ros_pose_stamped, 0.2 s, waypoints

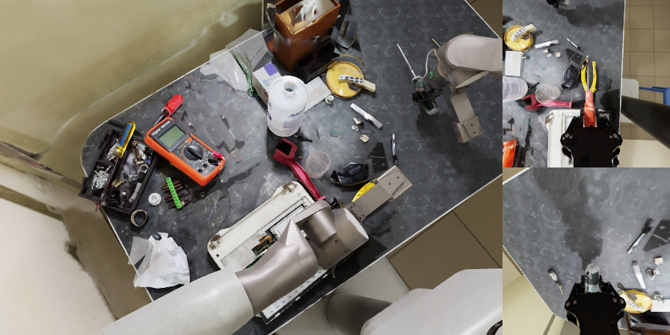R 400 -389 70, 6 -23 -97, 22 95 -21, 31. L 264 -39 119, 4 -40 -92, -100 -9 0, 25. Camera 261 194 985, 23 -13 -97, -53 -85 -1
right_pose: {position: {x: 0.3997, y: -0.3892, z: 0.0697}, orientation: {x: 0.106, y: 0.987, z: -0.111, w: 0.042}}
right_gripper: {position: 0.0305}
left_pose: {position: {x: 0.2640, y: -0.0395, z: 0.1191}, orientation: {x: 0.724, y: -0.659, z: 0.153, w: 0.136}}
left_gripper: {position: 0.0254}

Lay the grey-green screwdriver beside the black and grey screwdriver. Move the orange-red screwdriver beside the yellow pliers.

right_pose: {position: {x: 0.4316, y: -0.4326, z: 0.0697}, orientation: {x: 0.063, y: 0.991, z: -0.111, w: 0.047}}
right_gripper: {position: 0.0110}
left_pose: {position: {x: 0.2100, y: -0.0884, z: 0.1091}, orientation: {x: 0.698, y: -0.687, z: 0.145, w: 0.141}}
left_gripper: {position: 0.0070}
